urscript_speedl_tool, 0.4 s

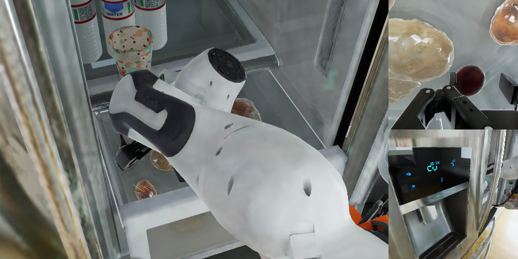R -120 743 626, -49 85 19, -62 -19 -76, 59. Camera 801, 0 72 69, 100 0 0

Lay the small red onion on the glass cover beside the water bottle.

speedl(in_tool([-0.001, 0.000, 0.025, 0.01, 0.00, 0.00]), a=5)
rq_move(95)
